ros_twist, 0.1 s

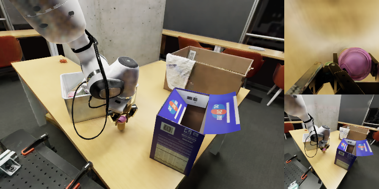R 602 -69 52, 14 22 -97, 85 -52 0, 51. Camera 170 -432 549, 74 44 -52, 54 -84 6

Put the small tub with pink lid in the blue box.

twist: {linear: {x: -0.022, y: -0.026, z: 0.244}, angular: {x: 0.00, y: 0.00, z: 0.00}}
gripper: {position: 0.010}
